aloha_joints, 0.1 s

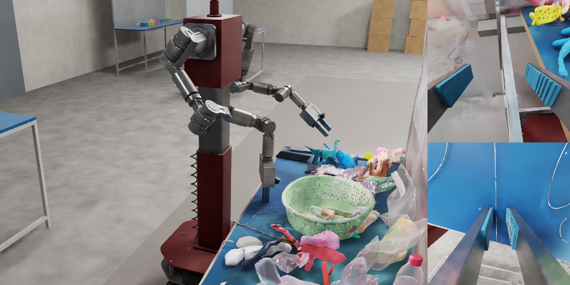R joints 141 -64 3 73 60 -67 -151, 337 -328 12, -1 0 -100, 40 -92 0, 19. L joints -77 -88 106 -102 20 44 -22, 457 379 89, 74 2 -68, -2 -100 -5, 74. Torso joints 305. Base. Camera 772 -1922 847, -36 87 -34, 92 38 0
[-1.338, -1.536, 1.848, -1.776, 0.353, 0.766, -0.378, 1.00, 2.464, -1.113, 0.050, 1.280, 1.043, -1.175, -2.637, 0.26, 0.305, 0.000, 0.000, 0.000]

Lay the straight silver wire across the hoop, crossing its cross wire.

[-1.338, -1.536, 1.848, -1.776, 0.353, 0.766, -0.378, 1.00, 2.466, -1.119, 0.046, 1.277, 1.040, -1.172, -2.631, 0.00, 0.305, 0.000, 0.000, -0.003]
